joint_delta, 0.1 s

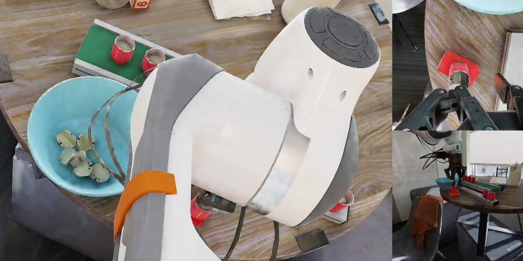R joints 1 5 -28 -108 1 113 86, 523 -266 71, -1 -1 -100, 93 -38 0, 41. Camera 298 0 711, 40 -34 -85, -14 -94 31

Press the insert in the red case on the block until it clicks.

R499498500486504514498499
